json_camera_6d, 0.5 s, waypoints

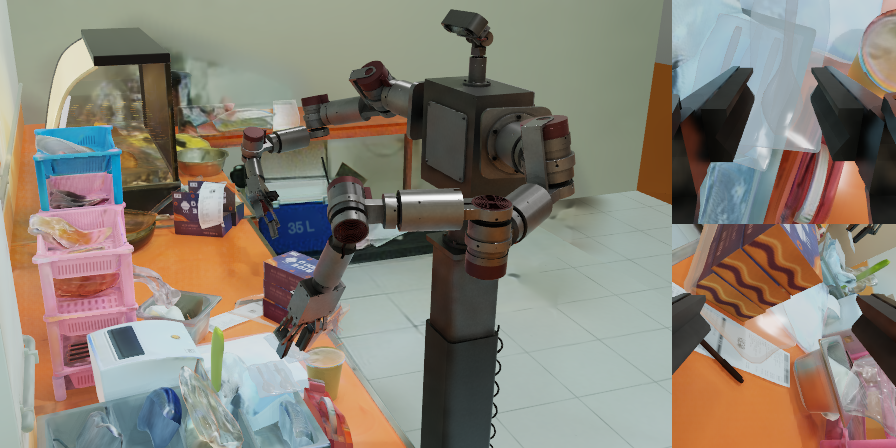R -195 8 2149, 22 63 -74, -41 -64 -66, 76. L -87 245 1494, -32 68 66, 79 -19 58, 33. Camera 932, 0 -94 -34
{"right": {"position": [-0.195, 0.008, 2.149], "rotation": [0.887, -0.445, -0.119, -0.407, -0.635, -0.657], "gripper": 0.076}, "left": {"position": [-0.087, 0.245, 1.494], "rotation": [-0.520, -0.705, 0.483, 0.792, -0.187, 0.581], "gripper": 0.033}}

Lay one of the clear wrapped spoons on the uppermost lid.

{"right": {"position": [-0.195, 0.008, 2.149], "rotation": [0.887, -0.445, -0.120, -0.407, -0.635, -0.657], "gripper": 0.076}, "left": {"position": [-0.077, 0.169, 1.601], "rotation": [-0.551, -0.694, 0.464, 0.766, -0.201, 0.610], "gripper": 0.028}}
